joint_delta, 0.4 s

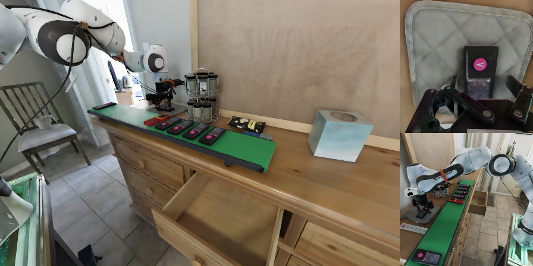R joints 1 51 26 -69 -20 115 -77, 716 232 18, -2 2 -100, -97 -24 1, 88. Camera 250 -611 335, 59 66 -47, 73 -68 -4

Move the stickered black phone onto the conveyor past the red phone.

R509503496514492493504500
